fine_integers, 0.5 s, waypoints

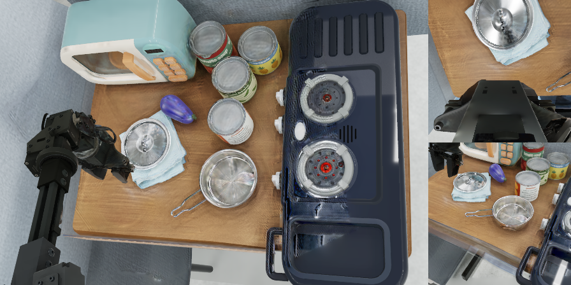R 288 144 100, -17 8 -98, -10 -99 -7, 33. Camera 146 -253 742, 27 32 -91, 8 -95 -31
28792,14409,9965,-30505,1469,2696,3253

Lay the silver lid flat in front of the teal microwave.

35223,14465,6585,-31241,-373,621,3253
